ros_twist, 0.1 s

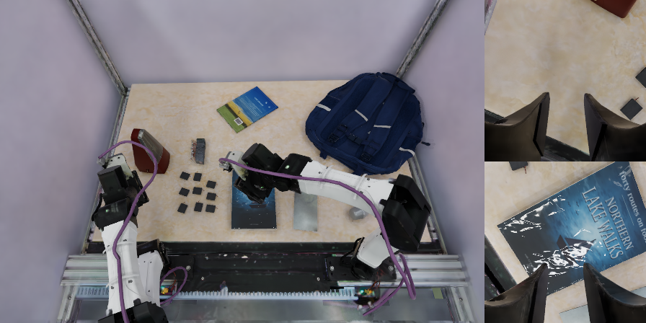R 206 18 129, 23 49 -84, 90 -43 1, 35. L 194 386 129, 62 29 -73, 42 -91 0, 36. Camera -156 21 970, 49 3 -87, 1 -100 -3

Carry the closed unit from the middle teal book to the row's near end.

finished: true
